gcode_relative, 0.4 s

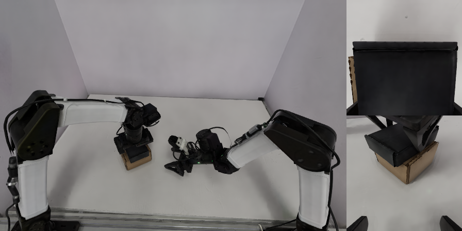R 266 12 65, 24 86 -44, 96 -27 0, 80. L 308 168 78, 25 17 -95, 50 -86 -2, 88. Camera -172 1 675, 75 1 -66, 2 -100 1

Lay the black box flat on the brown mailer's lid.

T1 G91 G1 X0.0 Y0.0 Z0.0 A0.0 B0.0 C0.0 S79.6
T2 G91 G1 X-4.2 Y-2.8 Z19.9 A0.0 B0.0 C0.0 S88.8
